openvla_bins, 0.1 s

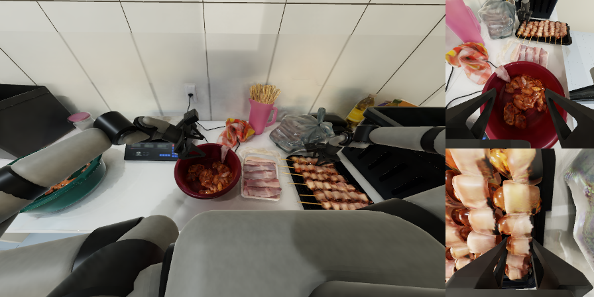R 492 72 656, -12 69 72, 12 -71 70, 38. L -80 -11 470, 77 34 54, 17 71 -68, 89. Base. Camera 539, 1 -70 -71

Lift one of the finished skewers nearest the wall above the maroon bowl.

128 126 126 128 128 128 89 128 128 128 128 128 128 252 128 128 128
